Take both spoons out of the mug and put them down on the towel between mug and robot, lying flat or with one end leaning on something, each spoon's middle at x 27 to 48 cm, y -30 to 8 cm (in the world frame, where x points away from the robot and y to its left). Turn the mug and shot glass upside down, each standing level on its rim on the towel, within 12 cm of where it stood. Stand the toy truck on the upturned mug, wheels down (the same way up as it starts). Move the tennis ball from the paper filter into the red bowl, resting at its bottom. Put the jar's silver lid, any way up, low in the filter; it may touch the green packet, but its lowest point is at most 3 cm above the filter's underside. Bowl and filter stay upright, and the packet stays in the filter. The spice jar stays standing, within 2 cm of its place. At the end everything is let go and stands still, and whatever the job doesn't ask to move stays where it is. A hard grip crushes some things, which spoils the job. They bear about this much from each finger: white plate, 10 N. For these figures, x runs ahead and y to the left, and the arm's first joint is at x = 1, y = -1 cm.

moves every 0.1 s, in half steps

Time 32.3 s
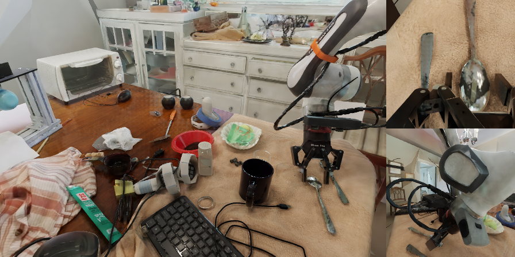C531 R588625377489578438402500518056e619476349

R499496498
R499466504
R499436510
R481408530500496500500
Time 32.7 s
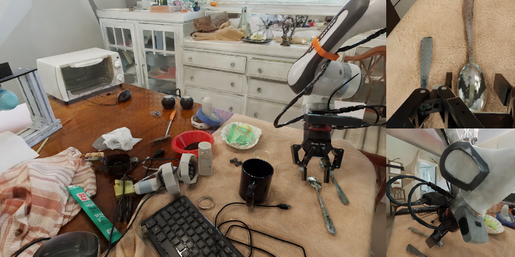C531 R587623377488577438402499518056e619476349

R465390550503492497500
R445406563504488495500
R433432566505486491500
R428458563503484488500
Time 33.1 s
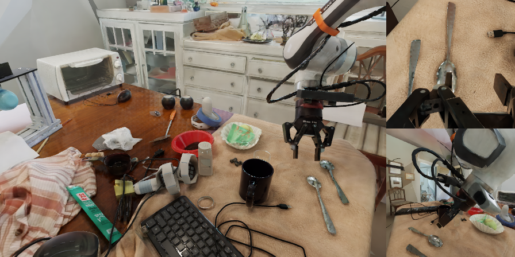C531 R579607385488577437401495513056e622473346

R427476560502482486500
R424486562502482486500
R423490566502482486500
R425500568502482486500
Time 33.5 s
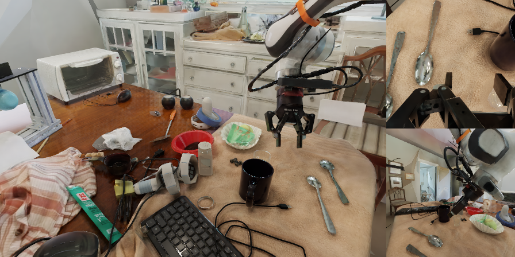C531 R568601391492577437400495505056e618477349

R430510565502482484500
R438516559502484484500
R448522552502486484500
R460522545502490486500
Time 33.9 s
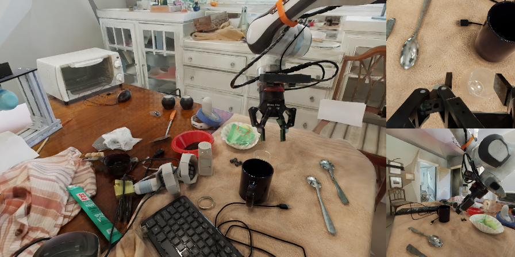C531 R559601398498577437400496498056e612483353

R468522539502492486518
R474522532502494486518
R480522528503494488515
R482522526503496488506
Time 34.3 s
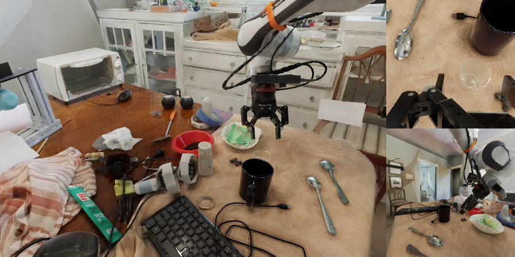C531 R555603401500577436400497495075e608488356

R483520524503496488500
R485520523503496488500
R485518523503496488500
R489516518503496488500
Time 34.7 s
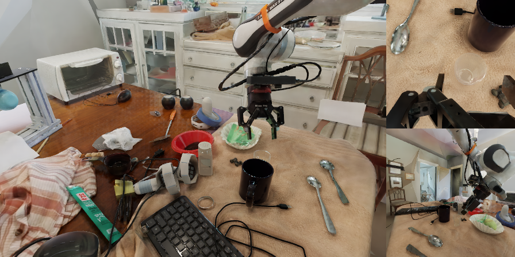C531 R553604402501577437400497494074e607490357

R494514515503498488500
R496512513503498488500
R499512512503500490500
R499510510503500490500
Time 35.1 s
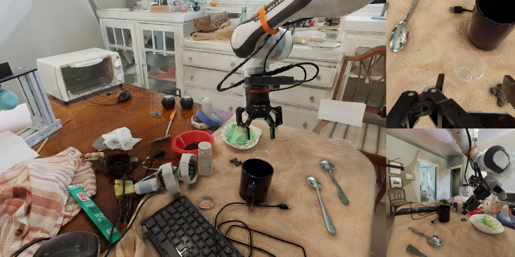C531 R552604403502578437400497493074e606492358

R499510510501500490500
R500510508501500490500
R498508506502500494500
R499506504
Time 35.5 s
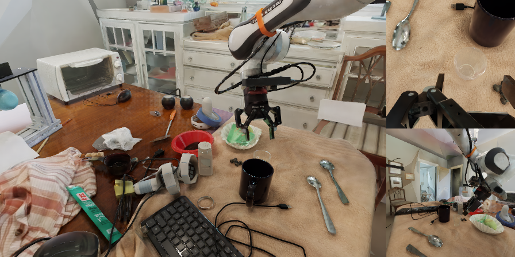C531 R553606404505578437400501493074e605493359

hold
hold
hold
hold
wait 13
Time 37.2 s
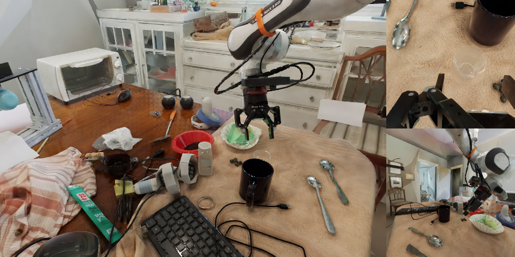C531 R552606405506578438400502493074e605494359

hold
hold
hold
hold
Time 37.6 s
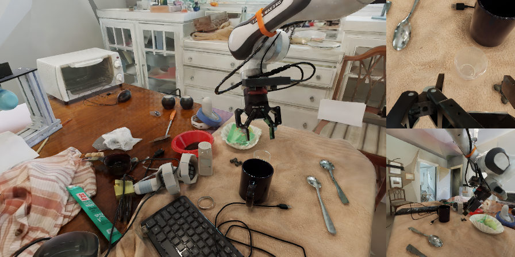C531 R553606404506578437400502493074e605493359

hold
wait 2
R497520489
R496540476
R496538476
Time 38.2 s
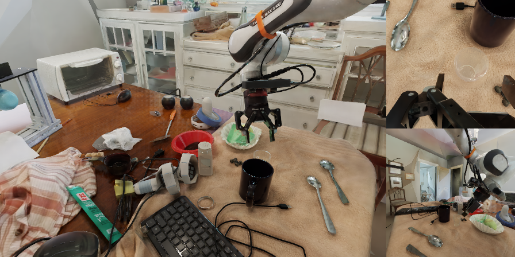C531 R553608403506578437400502493074e605493359

R497542472
R497540474
R497540474
R495532480
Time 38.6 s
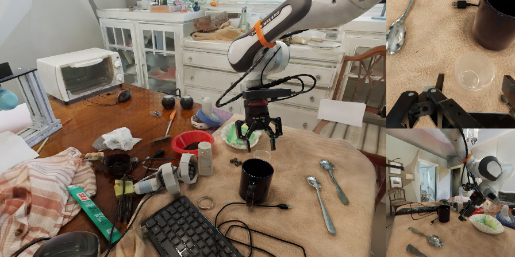C531 R553613398507578438400503493074e604493358

R495528482
R494524486
R493522488
R493520488
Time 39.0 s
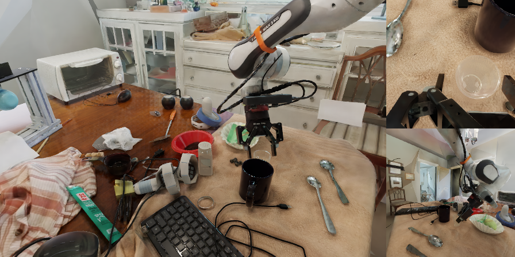C531 R554616396507578438400503492074e604493357

R493518490
R493518490
R492516492
R491512493
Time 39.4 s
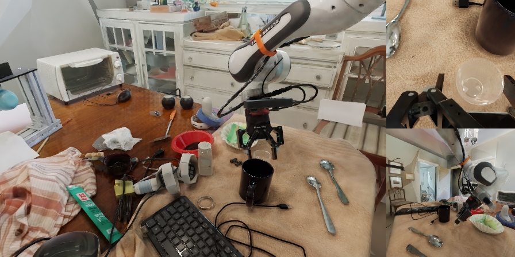C531 R554619394507578438400503492074e603493357

R492510498
R492506500
R491504502
R491504502
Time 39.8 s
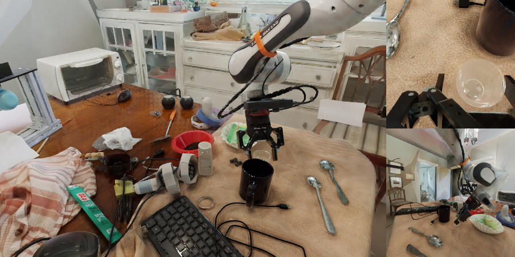C531 R554619394507578438400503492074e603493357

R491504502
R493504502499502504460
R495504503499500502460
R499504502500500500460
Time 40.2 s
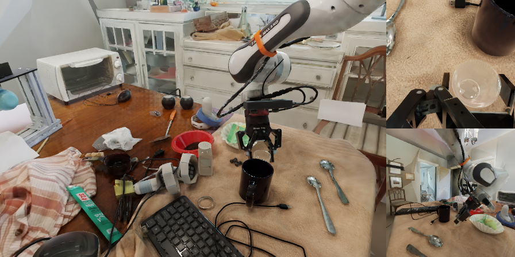C531 R553619394505578437400501493062e603493357

R501504504500500500460
R501504504500500500460
R501504502501500498460
R501504502499500498460
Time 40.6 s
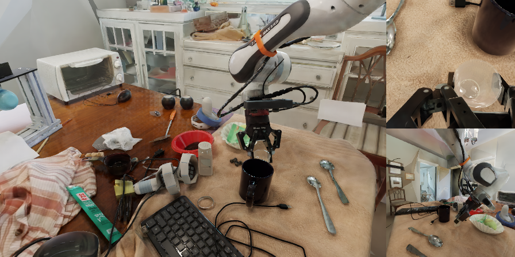C531 R553619394505578437400501493051e603493357

R500504500499500498460
R500504500
R500504500
R500504500
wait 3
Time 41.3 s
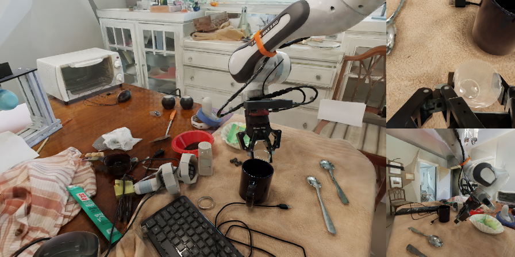C531 R553619394505578437400501493051e603494357

hold
hold
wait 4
R502476501502498501490
R502450501503496503490
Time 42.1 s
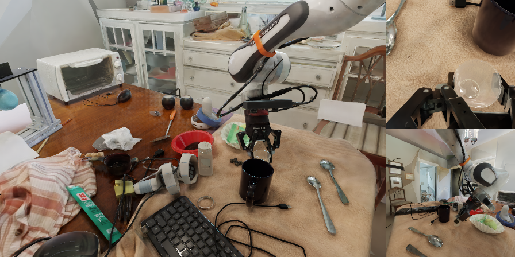C531 R553619394505577437400501493051e603493356

R508444502511488512490
R513438504521478521490
R522440502527472528490
R532446497533466532490
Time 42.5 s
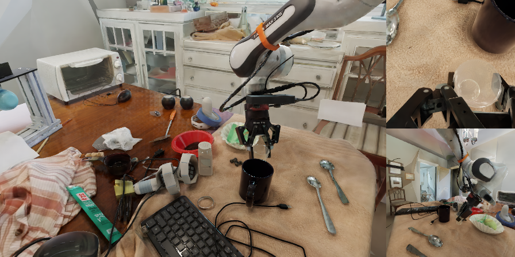C531 R552615397503583444401493484051e605489354

R540450491534464533490
R543454487536464533490
R544458485536464535490
R542460483536464535490
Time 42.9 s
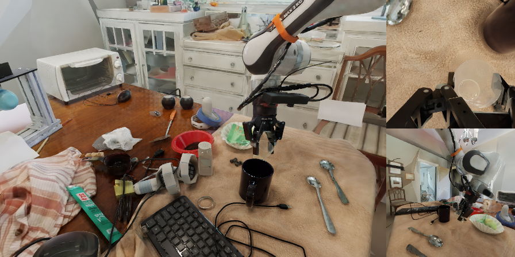C531 R555613398498590457407482467051e611480347

R542464483536462535490
R540468484536462535490
R536470483536462535490
R532472482535462537490
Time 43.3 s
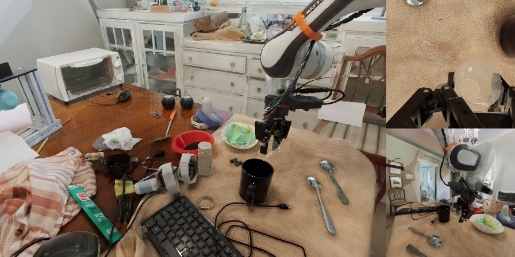C531 R559612399490595472418476448051e618473342

R528472481535464537490
R528472481535464539490
R528472483535464537490
R529472487535466537490
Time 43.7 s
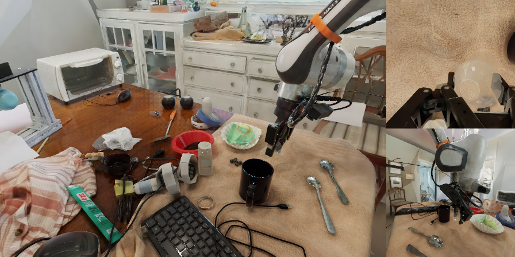C531 R561613399479596482431472434051e622470339

R528470489533468532490
R527470491531470530490
R525470493530472527490
R523472494530472527490
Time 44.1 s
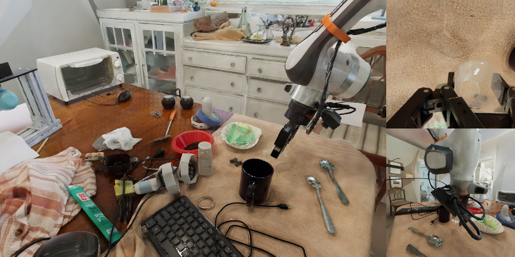C531 R564614398466593491446472420051e626468337

R522472496530474525490
R524474496529474523490
R523474498529474523490
R523474498529474523490
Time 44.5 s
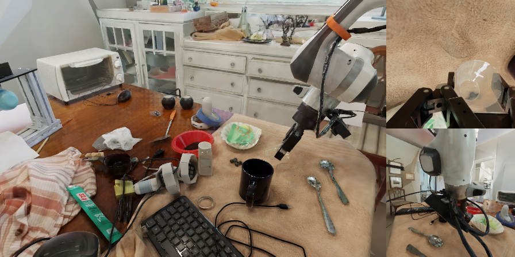C531 R566614398455589496459476412051e627467338

R523476498529474523490
R523476498529474523490
R522476496529474523490
R521478493528472525490
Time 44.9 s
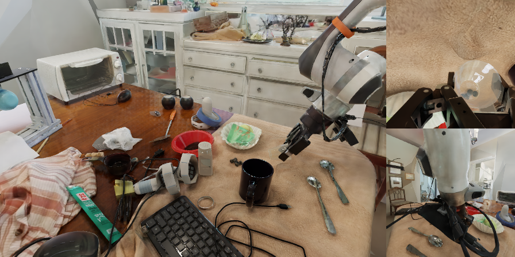C531 R568615399448585501469482407051e628467339

R521480493530472527490
R523482494529470529490
R524486496530470527490
R525490499530472527490
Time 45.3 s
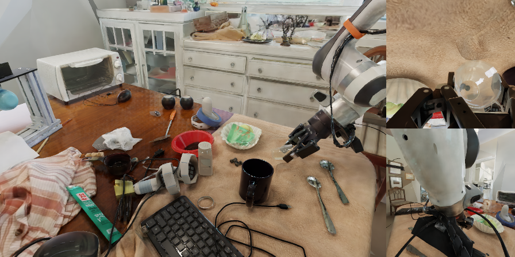C531 R570615399436576503485492401051e630468341

R519504497524480519490
R514512496515486513490
R508514492510492507490
R504512493507494504490
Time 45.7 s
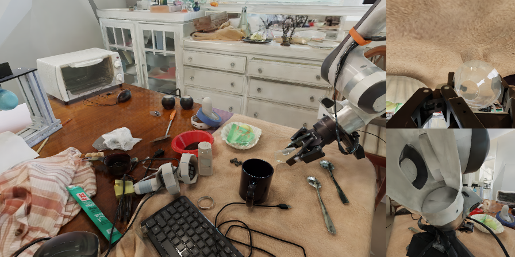C531 R572618399431572504491497400051e630469344

R501510496505496504490
R502506501506496502490
R501506504506496502490
R501506504505498504490
